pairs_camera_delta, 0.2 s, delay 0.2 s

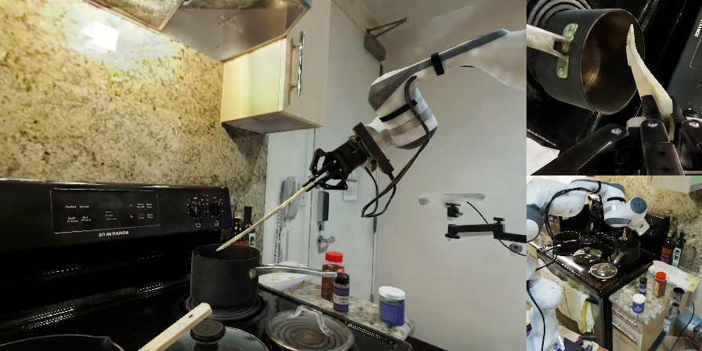R 115 28 689, -82 57 -11, -57 -82 1, 8. Camera 360, 5 -100 3

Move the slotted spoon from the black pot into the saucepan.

position x=-32 y=+68 z=+19 rotation rx=+2.3 ry=+2.8 rz=-0.1 grip=-8
